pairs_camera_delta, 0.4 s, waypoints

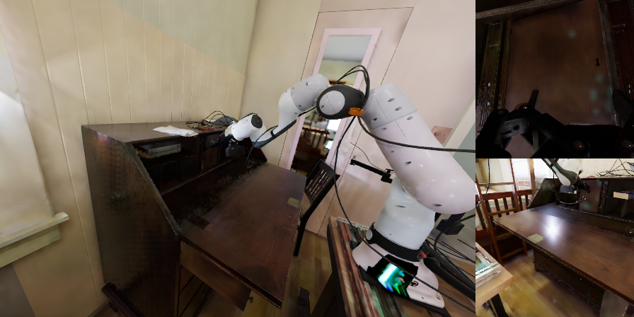R -155 -63 930, -71 31 64, -63 14 -77, 88. Camera 419, 16 -93 -33

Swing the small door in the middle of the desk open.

position x=+20 y=+6 z=+11 rotation rx=+0.6 ry=+1.0 rz=-0.3
